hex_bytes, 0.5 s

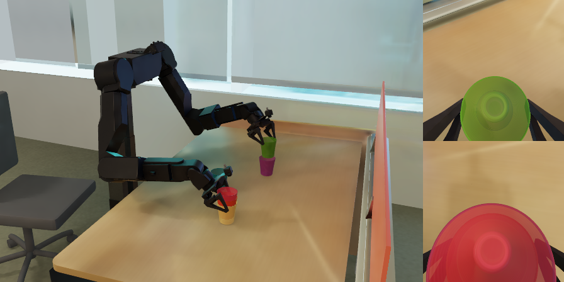R 58 758 1423, 70 71 -13, -19 0 -98, 96. L 251 671 1842, 48 69 -54, -76 1 -65, 73. Camera 836, 0 34 94, 100 0 0

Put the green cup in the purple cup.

80080080080080080006862283B9D9800800800615
